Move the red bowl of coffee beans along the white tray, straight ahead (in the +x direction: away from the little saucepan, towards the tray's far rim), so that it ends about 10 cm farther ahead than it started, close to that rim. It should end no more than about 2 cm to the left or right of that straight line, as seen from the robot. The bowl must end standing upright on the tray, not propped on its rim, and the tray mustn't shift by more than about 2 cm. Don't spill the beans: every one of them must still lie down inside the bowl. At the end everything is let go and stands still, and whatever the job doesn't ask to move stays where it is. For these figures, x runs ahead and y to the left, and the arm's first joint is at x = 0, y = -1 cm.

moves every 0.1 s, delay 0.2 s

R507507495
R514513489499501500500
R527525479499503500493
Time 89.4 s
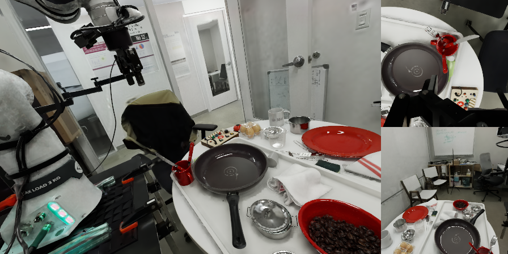C520 R450506382497599511438490578089e358417302

R539534469498503499493
R550544461498504500490
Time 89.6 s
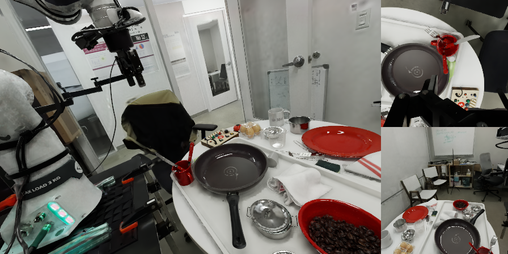C520 R452509381497599511439490578087e359416303

R555550456497504500495
R557553454496504500490
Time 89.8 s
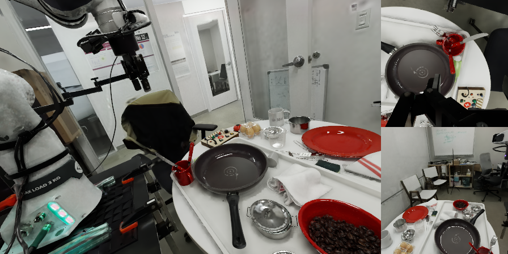C520 R458514376498599511441490580080e362414306

R558554454496504501494
R558555454496504501491
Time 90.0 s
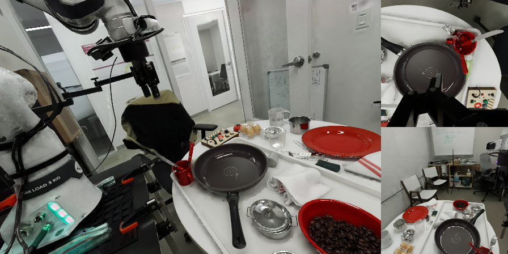C520 R467523368499600510444491582072e370409312

R559555454496504501495
R561554453495504501490
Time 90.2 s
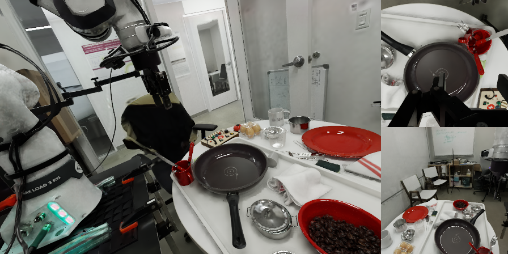C520 R474531362500600509446492584068e380406317

R562554453495504501494
R563555452495503501490
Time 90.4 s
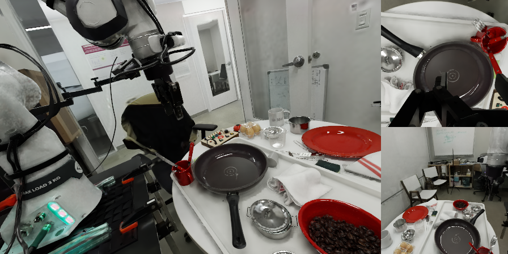C520 R480537357500600509448493585065e388405320

R563556451495503501495
R562557451496504501491
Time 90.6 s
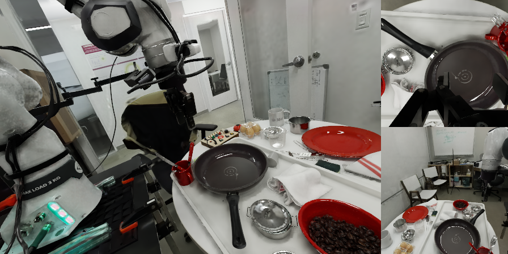C520 R488544351500600507450494587058e400404325

R562558452496504501495
R561559451497504500491
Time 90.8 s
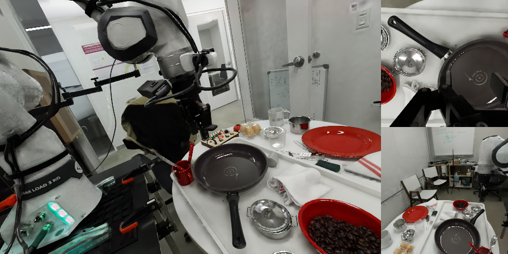C520 R495552344500600505452496588054e412406329

R561560451497504500495
R559560450497505500495
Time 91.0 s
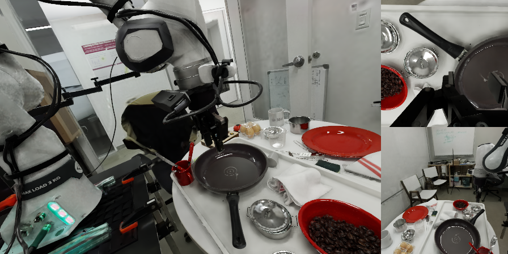C520 R505562335500600503455497589047e427411333

R558560451497505500500
R553557455498503500500
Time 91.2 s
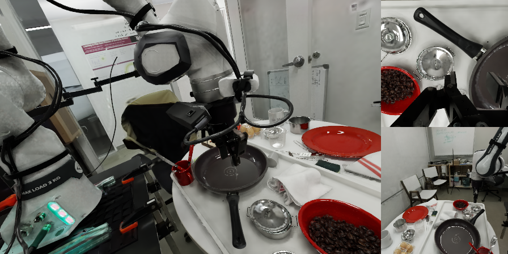C520 R510568329500600502457498590044e435415334

R549554458
R541546465
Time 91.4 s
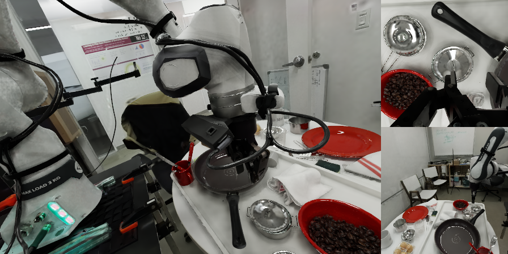C520 R517576322499600500460500592044e445422334

R535539470
R528528479
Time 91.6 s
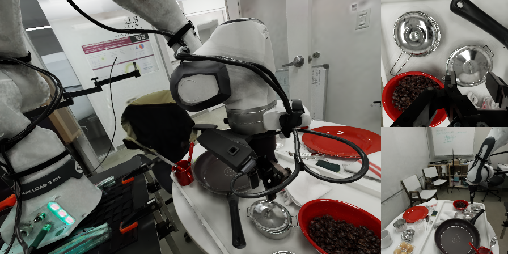C520 R521583315498600499460501592044e452428332

R522519485
R517510493
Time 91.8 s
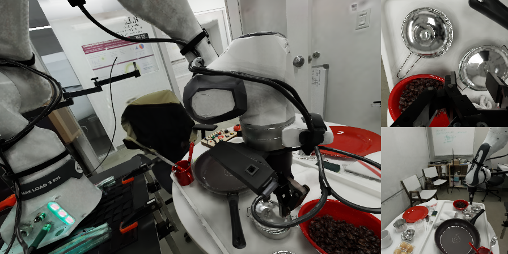C520 R525589311498600498460501592044e458434330

R513504497
R510501500
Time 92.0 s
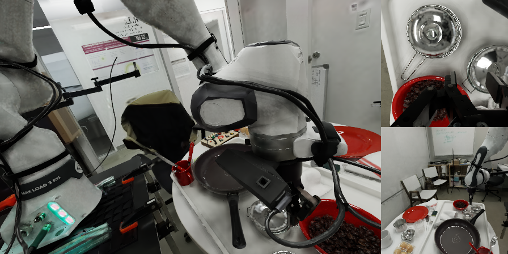C520 R526591309498600498460501592044e459435330

R509499501
R508499500
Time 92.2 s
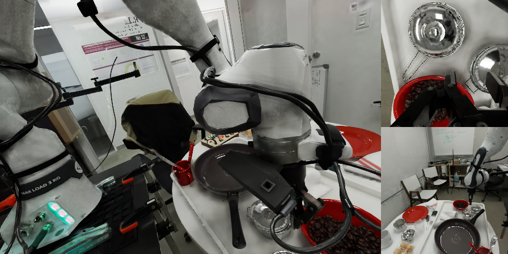C520 R527591309498600498460501592044e459436329

R507499500
R506500499
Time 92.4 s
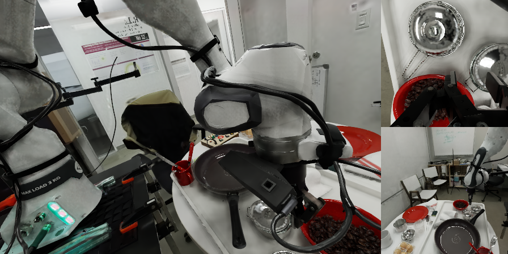C520 R528591310499600499460500592044e459436329

R504501499
R502501499
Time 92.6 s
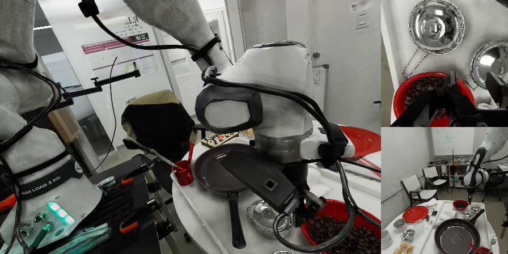C520 R528591310499600500460500592044e460436329

hold
hold
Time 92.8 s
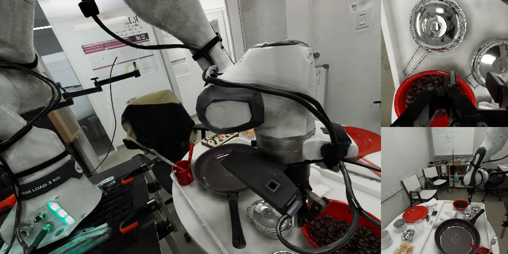C520 R529591309500600500460500592044e460436328

hold
hold
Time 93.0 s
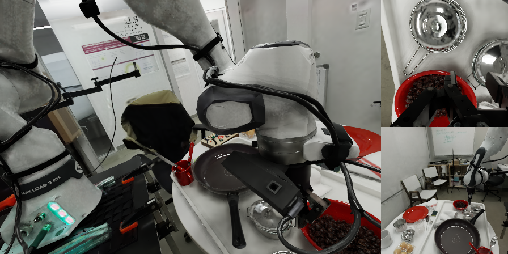C520 R529591309500600500460500592044e460437328

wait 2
R501505493
R503510486
R505519477
R507526471
R508533470
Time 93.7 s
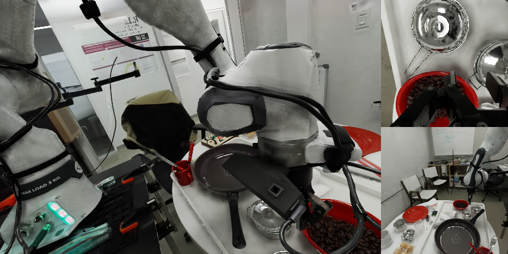C520 R529592307500600500460500592044e461438327

R509537472
R509536480
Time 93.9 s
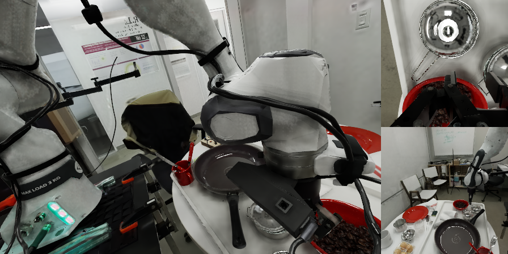C520 R530596302500600500460500592044e463441324

R509533486
R510524494
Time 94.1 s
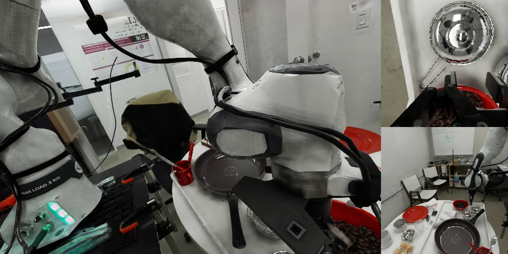C520 R530603297499600500460500592044e466447321

R510516500
R513508504
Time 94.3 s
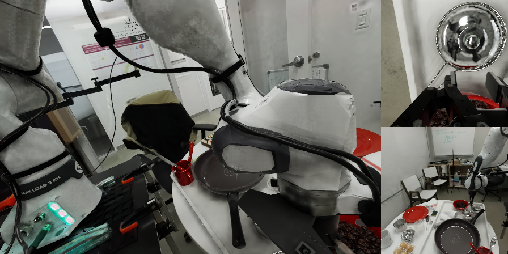C520 R531607296499600500460500592044e468450320

R515503505
R518501507
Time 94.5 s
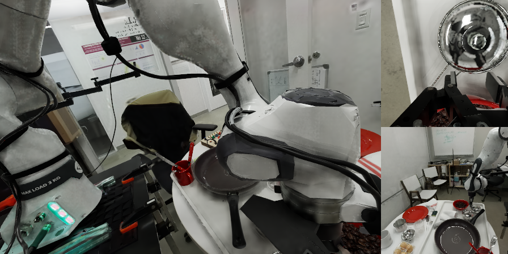C520 R532608296499600500460500592044e468451320

R519500508
R524501512
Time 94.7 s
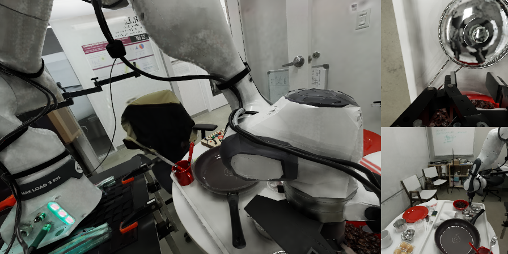C520 R536608297501600500459500591044e469453320

R530501515
R534501518
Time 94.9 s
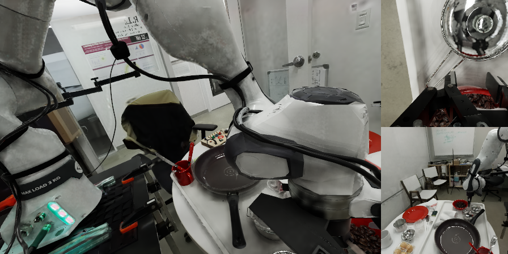C520 R538608298502600500459500591044e469454321

R535502517
R526503511
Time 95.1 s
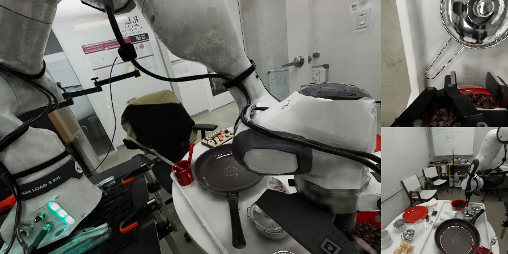C520 R543608301502600501459499591044e470455322

R522503507498501503500
R518503503497501503500
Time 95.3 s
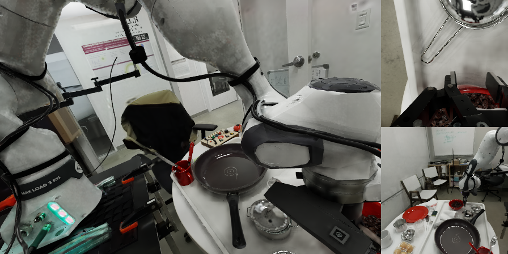C520 R548608304502600502459499591044e471457323

R516502502497501503500
R514501502497500503500
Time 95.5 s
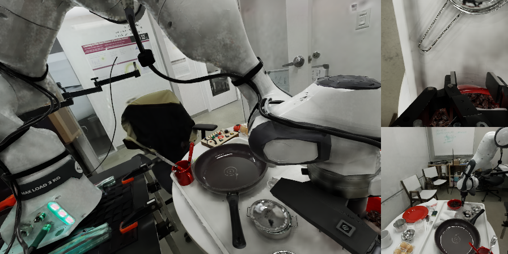C520 R551608305502600503459498591044e472459324

R511501502497500503500
R509500501497500503500
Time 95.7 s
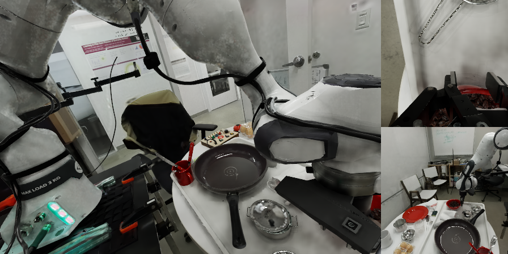C520 R553608306502600503460498591044e472461324

R508500500496500503500
R508500500496500503500
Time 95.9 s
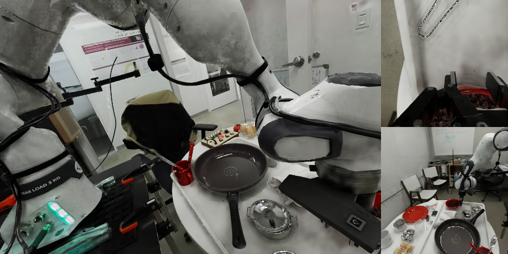C520 R555608307503600503459498591044e473462324

R508500500496500503500
R506500500496500504500
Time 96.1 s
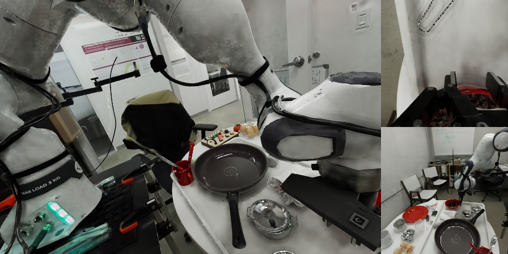C520 R556608307503600503459498591044e473462325

R503500499496500504500
R501500497496500503500
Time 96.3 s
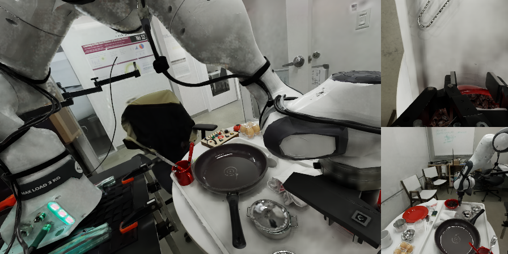C520 R558608308503600503459498591044e473463325

R499500497496501503500
R498500496496501503500
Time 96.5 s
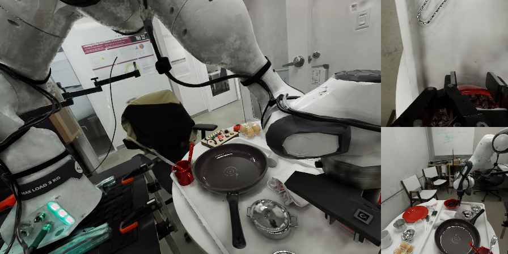C520 R558608308503600503459498591044e473464325

R498499496496500503500
R498499497497500503500
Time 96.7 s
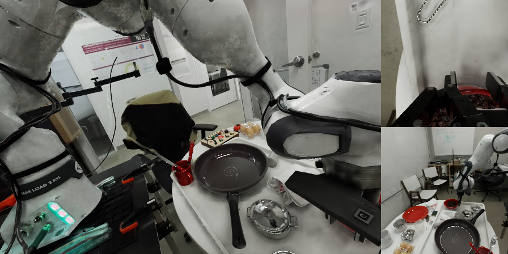C520 R558608308502600503460498592044e473464325

hold
hold
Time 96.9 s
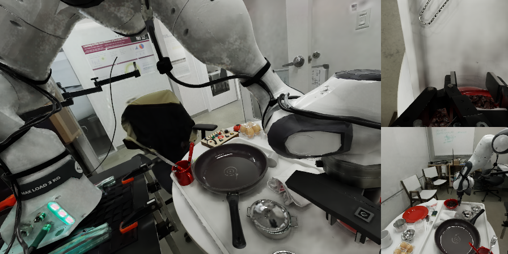C520 R558608308501600501459500591044e473464326

hold
hold
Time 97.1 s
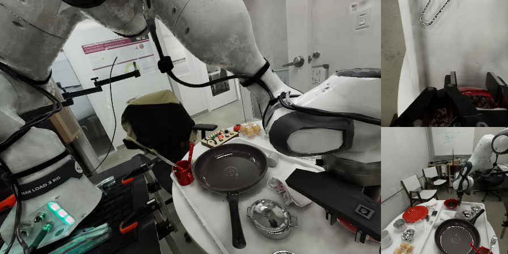C520 R558608308500600500460500592044e473464327

R494497497
R489493496
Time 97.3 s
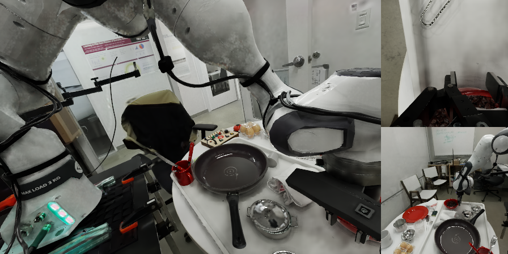C520 R558608307500600500460500592044e473464327

R476477491500500500540
R463461487501500500540
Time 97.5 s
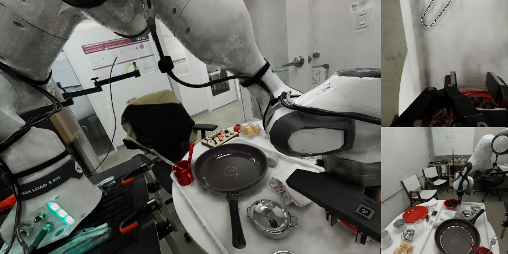C520 R557608306499600499460500592046e473464327

R456443486501499499540
R452430487502499499532
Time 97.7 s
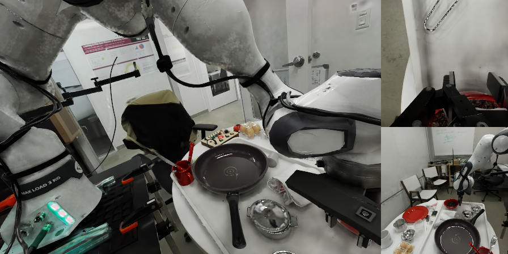C520 R554605304498600499461501592061e472460326

R460442494502498499522
R463449497502498499513
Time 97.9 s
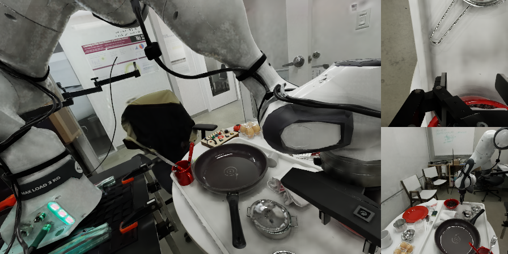C520 R550597301499600498462501592080e469452326

R465458500502497499500
R471471501502497499500
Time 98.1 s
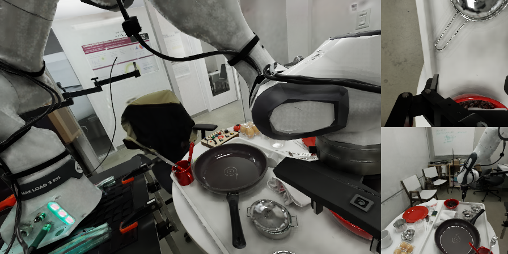C520 R548592300499600498462501592088e467447325

R477480502502497499500
R483487503501497499500
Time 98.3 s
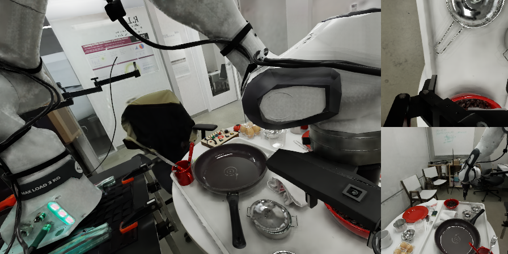C520 R545588299499600499462501592088e464443325

R487491503501498499500
R489493503501498498500
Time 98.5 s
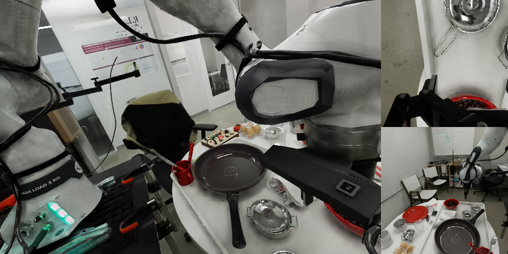C520 R543586299498600499462500592088e463441325

R491493503501498498500
R492493503
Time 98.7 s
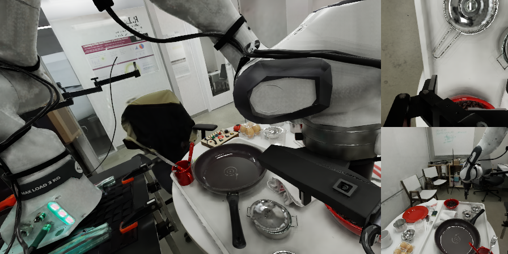C520 R542586299498600499461500592088e463440325

R494494503
R496497503
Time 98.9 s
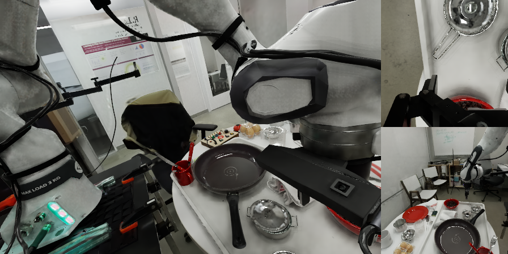C520 R541585299499600499460501592088e462439325

R498499503
hold
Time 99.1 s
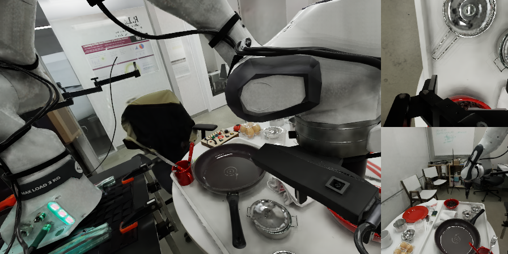C520 R540584300500600499460501591088e461438325

R502502500
R502502499
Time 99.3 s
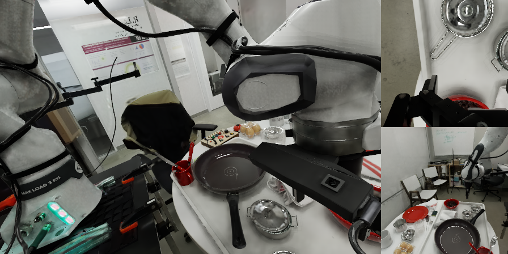C520 R540584300500600500460500591088e460437325

R503502499
R503502499
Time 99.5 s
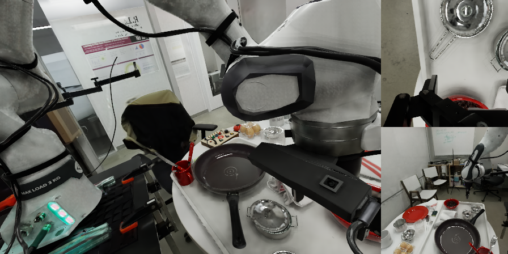C520 R540584300500600500460500592088e460437324

R503502500
R503502500
